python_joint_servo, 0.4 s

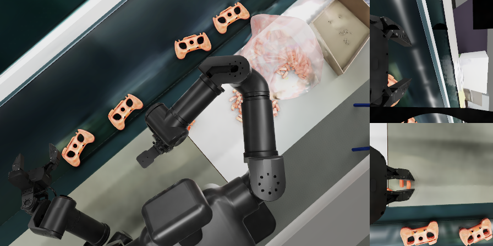R joints -89 -32 105 -130 -91 68 -14, 244 -38 23, -1 14 -99, 99 12 1, 30. L joints 1 10 23 -132 -28 66 -61, 480 359 111, 78 -17 -60, -23 -97 -3, 108. Camera 211 -120 1350, 4 -2 -100, -54 -84 0
right.servo_j([-1.553, -0.550, 1.835, -2.276, -1.595, 1.187, -0.244])
right.gripper.move(0.030)
left.servo_j([0.015, 0.181, 0.395, -2.308, -0.486, 1.160, -1.057])
left.gripper.move(0.108)

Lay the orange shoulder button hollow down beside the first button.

right.servo_j([-1.505, -0.961, 1.944, -2.455, -1.029, 0.824, 0.171])
right.gripper.move(0.024)
